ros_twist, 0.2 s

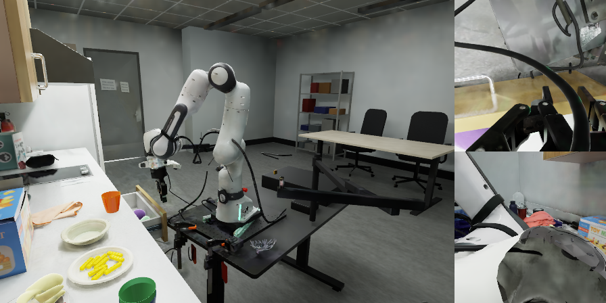R 204 -263 195, -5 12 -99, 33 94 10, 34. Camera 869 803 707, -71 -67 -22, -69 73 0

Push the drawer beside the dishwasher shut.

twist: {linear: {x: -0.010, y: 0.041, z: -0.114}, angular: {x: -0.06, y: -0.35, z: 0.06}}
gripper: {position: 0.034}
